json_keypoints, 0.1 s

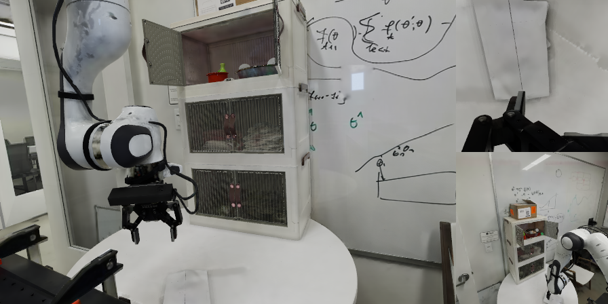R 448 64 155, 3 0 -100, -51 86 -1, 88. Camera 3 -420 477, 86 49 -16, 48 -87 -7
{"arm": {"points": [444.3, 63.8, 275.3, 475.0, 17.4, 156.1, 420.5, 110.2, 154.6]}}

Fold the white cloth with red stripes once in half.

{"arm": {"points": [432.1, 59.9, 286.8, 457.6, 13.4, 166.5, 404.1, 106.6, 167.1]}}
